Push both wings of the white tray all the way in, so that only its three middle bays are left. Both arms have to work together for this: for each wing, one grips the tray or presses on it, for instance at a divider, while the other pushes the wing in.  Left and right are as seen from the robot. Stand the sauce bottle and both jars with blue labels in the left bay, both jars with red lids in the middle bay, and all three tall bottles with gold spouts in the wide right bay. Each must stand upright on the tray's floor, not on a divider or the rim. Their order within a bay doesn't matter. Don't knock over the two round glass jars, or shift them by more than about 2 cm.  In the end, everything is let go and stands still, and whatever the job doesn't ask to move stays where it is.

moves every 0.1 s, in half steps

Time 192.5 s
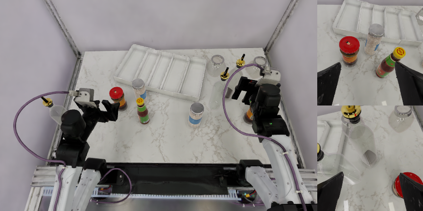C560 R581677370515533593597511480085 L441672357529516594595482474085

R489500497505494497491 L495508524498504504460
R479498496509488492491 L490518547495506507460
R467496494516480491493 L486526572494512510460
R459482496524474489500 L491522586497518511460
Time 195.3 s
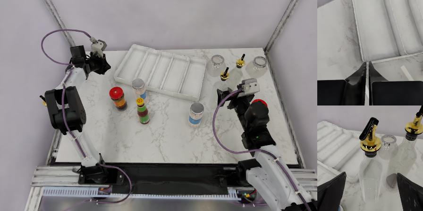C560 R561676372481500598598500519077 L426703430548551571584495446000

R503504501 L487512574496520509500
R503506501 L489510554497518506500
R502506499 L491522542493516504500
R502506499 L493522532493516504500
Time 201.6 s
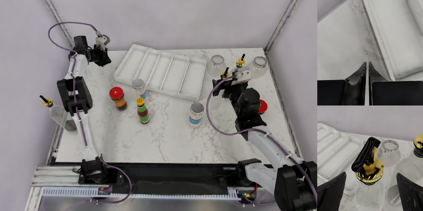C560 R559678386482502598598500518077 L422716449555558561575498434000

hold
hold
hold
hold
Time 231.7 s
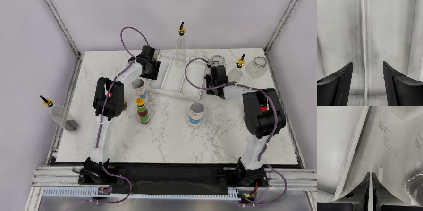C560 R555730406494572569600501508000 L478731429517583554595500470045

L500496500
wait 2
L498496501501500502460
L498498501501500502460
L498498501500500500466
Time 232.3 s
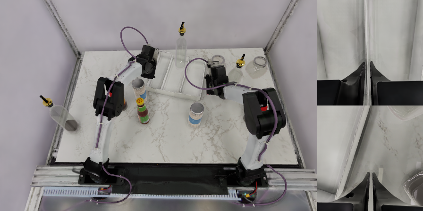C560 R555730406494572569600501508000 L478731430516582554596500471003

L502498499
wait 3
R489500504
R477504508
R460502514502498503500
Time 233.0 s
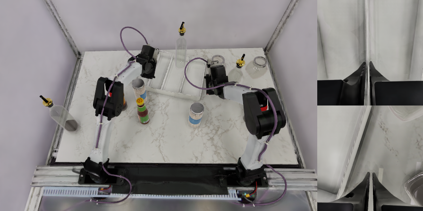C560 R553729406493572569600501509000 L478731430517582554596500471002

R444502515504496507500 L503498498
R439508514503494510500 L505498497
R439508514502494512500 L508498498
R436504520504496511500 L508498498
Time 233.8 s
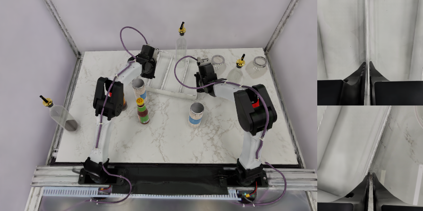C560 R541729410492571570599501510000 L478731430517583554596500471002

R395496525505494513500 L508498498
R392496524503494514500 L509498500
R392496524504494516500 L509500500
R391498523504492516500 L509500500
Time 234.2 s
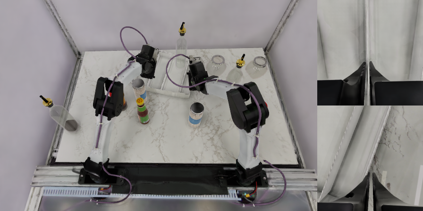C560 R533729413492571570600501510000 L477731429516583553596500471002

R394496519504492516500 L509500500
R408496516504492516500 L509500500
R412494511505490518500 L511500499
R417494508506490519500 L512500500
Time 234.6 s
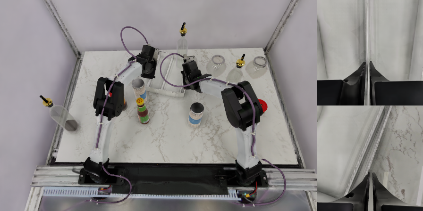C560 R526729415491571570599502510000 L478731429516583553596500470002

R417492508507488521500 L511500499
R417492508507488521500 L505500502
R423492509506488519500
R417490508507486521500 L505500502
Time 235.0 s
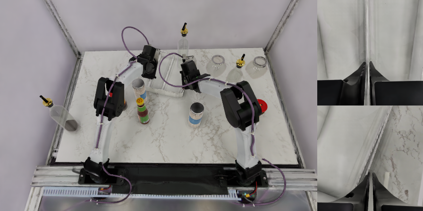C560 R525729415491571570599502510000 L479731429516583553595500470002

R413488508508484523500 L507500501
R407486507510482526500 L509500500
R401484508510480529500 L512500500
R403486507510480529500 L512500500
R403484507511480528500 L511500499
R403484507510480526500 L512500500
R403486507510480526500 L512500500
R404486509510480526500 L512500500
R404484509510480526500 L509500500
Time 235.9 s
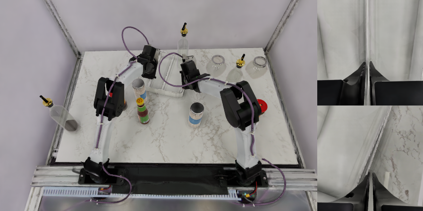C560 R525729415492571570600503509000 L479731429516583554596501471002

R403484507510480526500 L510500501
R403484507510480526500 L510500501
R403486507510480526500 L510500501
R425488506509486520500 L501500502
R446490503506490515500 L491500505
R469494499504494507500 L483500507
R491496496500500500500 L473500509
R505498493500502496500 L468500509
R517500490496504493500 L465500511
R514500492496504493500 L465502511502500499540
R512498493497504495500 L463502512500500500540
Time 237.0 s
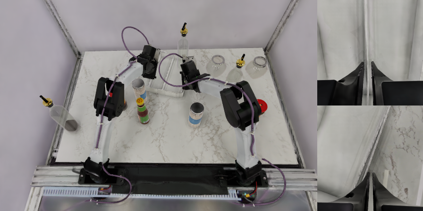C560 R525730414492573568600502509000 L480730429518582554595499470023

R510494497 L462502510501498502537
R508492502 L456506504498498504507
R506490503 L454506503498498504500
R506490503 L454506503496498505500
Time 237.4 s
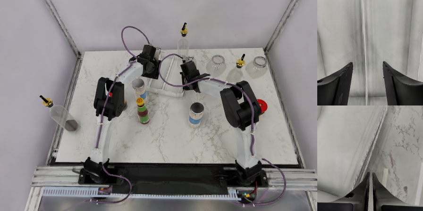C560 R526730414493573568600501509000 L480730430519581555595499468045

R506490503 L461508499496498505500
R505490504 L462506498496496505500
R502470503 L470484496496496505500
R499452503 L485460494
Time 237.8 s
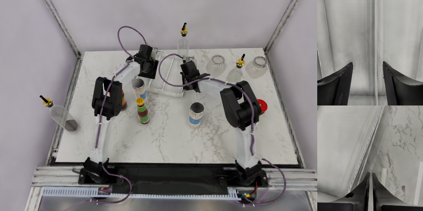C560 R527729414495573568600499508000 L476730430518582554595500470045

R497418502505500502540 L497422490501502502539
R494394501510502501540 L502386492508504498539
R484394500520504503540 L500366484519512494528
R469402499528506505540 L499364478528518489500
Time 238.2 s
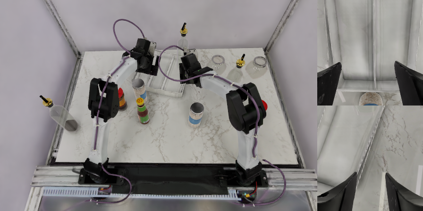C560 R526715415496569573600499506048 L475716428520580557594500467083

R462432494533508502540 L497386470533524486500
R461456497536512503530 L497418474533524486500
R475482500529510502508 L504458491526520490500
R482488505527512503500 L510470501524518489500
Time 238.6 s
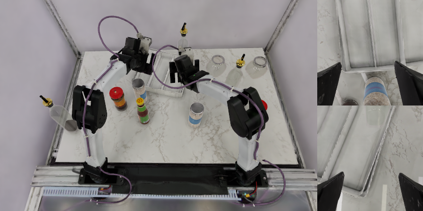C560 R520707414498558582600498504084 L472701422530570565591500458084

R487484510525512504500 L514474504521518488500
R486480508525510504500 L511474499521516488500
R482482505524508505500 L507466501521514488500
R485486502519506505500 L510468506517510490500
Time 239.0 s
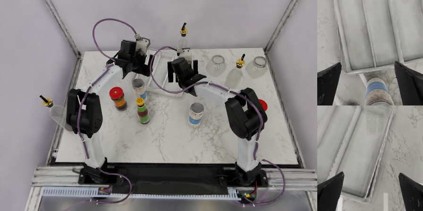C560 R518705415502550587600497500084 L472698420537563568588500452084

R489488501516506505500 L514472508516510491500
R492488502515504503500 L513482506511508491500
R491490500515504503500 L510490501509508492500
R490490499515504503500 L506488499509508492500
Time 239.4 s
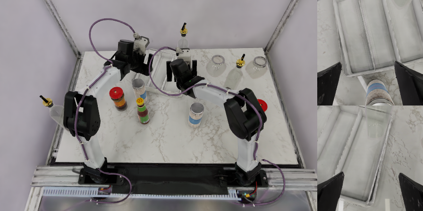C560 R517703415503545589600498497084 L472695420541559570586500449084

R489492497515504503500 L505482502511508491500
R492494498513502502500 L506484503509508492500
R495496498508500502500 L508490507506506494500
R497498499505500502500 L511498507504504495500
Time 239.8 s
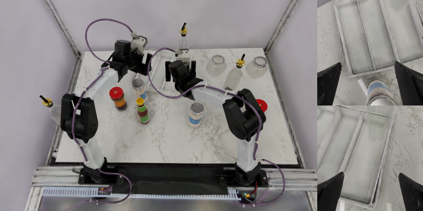C560 R516702416504541591600499496084 L472692419544555571585500447084

L511506507
L511506507
L510506506
R498502497 L508506507
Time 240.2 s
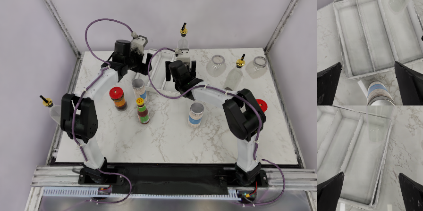C560 R516702416505540591600499495084 L472691420545554571585500447084

R498504497 L506510503
R496500498 L505512502
L504514502
L503514501
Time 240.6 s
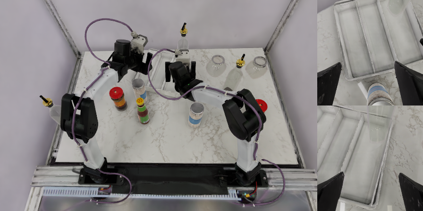C560 R516702415504539592600499496084 L473691420546552572584500446084

L503514501
L502514499
L502510499
L502506499
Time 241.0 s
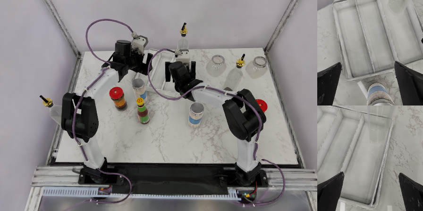C560 R516702415504539592600499496084 L473692420546553571584500446084

hold
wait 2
R520496482
R540492466497500499500
R560488448 L509500488500502500500
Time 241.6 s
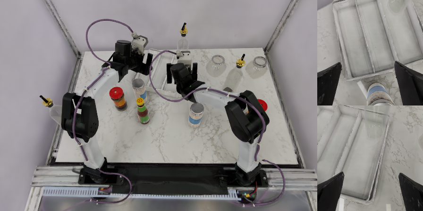C560 R519702411504540592600498496084 L473693420546553571584500446084

R568480445497500502500 L519500477500506500500
R571484446495500503500 L529500470500508500500
R554498465494498501500 L528488473504508500500
R552510461488498500500 L541476463508512498500
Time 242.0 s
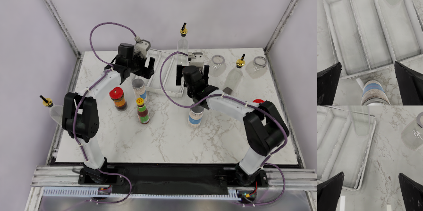C560 R528695404505537593600501494084 L475697417547557568583498444084

R552520454485496497500 L549468452511514496500
R566524442482494496500 L559460441513516495500
R557520451485496497500 L551452453515514494500
R555516451486496499500 L551450453517512493500
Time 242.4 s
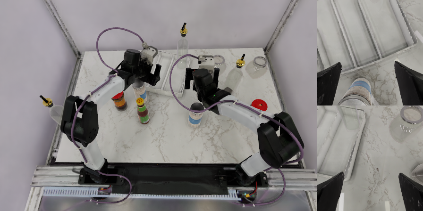C560 R538692397506539592600501493084 L483698409552556564578498438084

R551520448485494497500 L549458452514512492500
R562532435482494496500 L553468440512514493500
R551530448482494496500 L544466452512512493500
R549526445485496497500 L544466452514512492500
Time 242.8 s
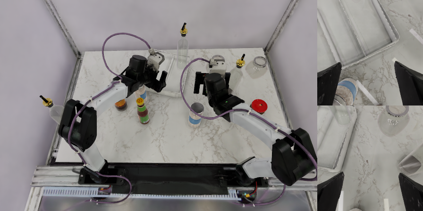C560 R547690389506540591600501493084 L490699400558555560573498432084

R545530442483494498500 L543466450516510491500
R556540429481496495500 L551470439516512491500
R545536442482496496500 L543468450514510492500
R543534441482496496500 L540468452516510491500
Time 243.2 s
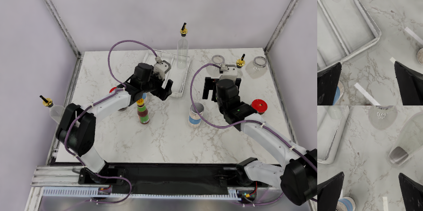C560 R555689380506540591600502492084 L498700390563553556568498426084

R542542437482494496500 L535472452516508488500
R552550425479496496500 L539480439516510488500
R542546437482496496500 L536474450515508489500
R540542441482496496500 L535470452516508488500
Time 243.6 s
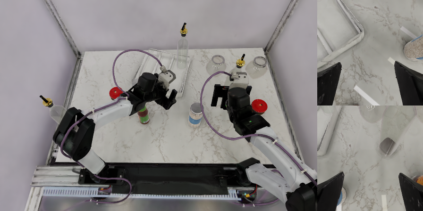C560 R563689371507540591600502491084 L503703381568551553562498422084

R541550438482494496500 L531472453519506485500
R551558427479494496500 L532480438519508485500
R539552439480494497500 L530478451517506486500
R537550444480492497500 L529474454518504483500
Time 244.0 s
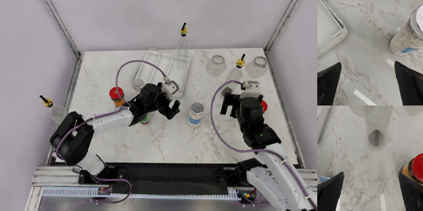C560 R571690361509539592599502489084 L507706370573547550557498418084

R538556446480488497500 L527472455520502479500
R551568436478488498500 L528480440519504477500
R535564448478486498500 L526474453518504478500
R530556455482480501500 L530470464518502478500
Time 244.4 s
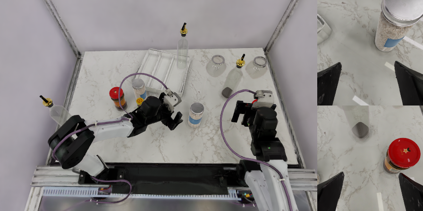C560 R582693353514539591599500485084 L510710360577542548553498415084

R530556464483476503500 L533470470518500476500
R545570461480474505500 L537478460518500476500
R526558469482474505500 L532480468516500479500
R509552483489464509500 L531482489513498483500
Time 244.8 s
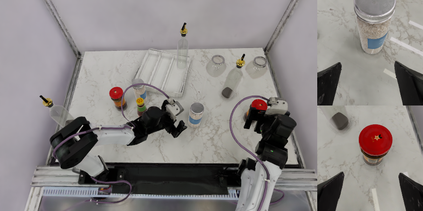C560 R595698347518543589598496482084 L515711353582534546550499413084

R497550499492460509500 L528480509513494486500
R510554501493464511500 L526484513509494488500
R515546506497472511500 L524486510508496491500
R506528510502470508500 L523480508508496491500
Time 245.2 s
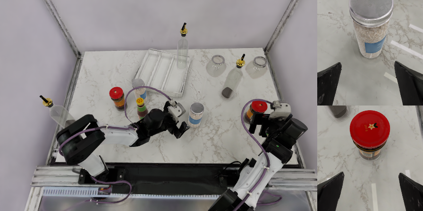C560 R600705346510548587599498490084 L518713353582532548550499414084

R496514514506474506500 L518476508508496491500
R494510517506478506500 L516474507507498492500
R491512521506482506500 L512472509507498492500
R494514522504486507500 L510474510505496493500
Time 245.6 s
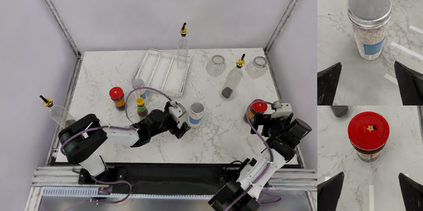C560 R601706347506546588600496496084 L518713353582531548551500414084

R496520521503488510500 L510474510505496493500
R496520521501488511500 L509476508505496493500
R496520521501488511500 L509476508506498494500
R492518518501490511500 L508478507504498495500
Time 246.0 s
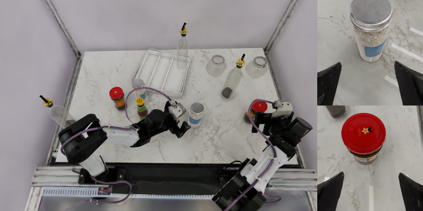C560 R603708349505546588600496496084 L519711354582529549552500414084

R487514514503490510500 L507484505
R485512511503490510500 L505490502
R483512507501490511500 L502496499
R483512507500490512500
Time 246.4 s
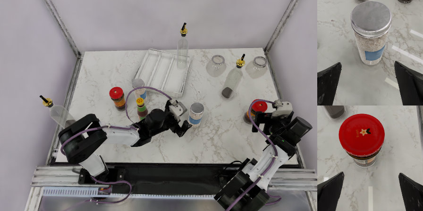C560 R604708350505546589600496497084 L520710354582527550552500415084

R482512505500490512500
R482512505500490512500
R484508504500492509500
R488508502499494507500
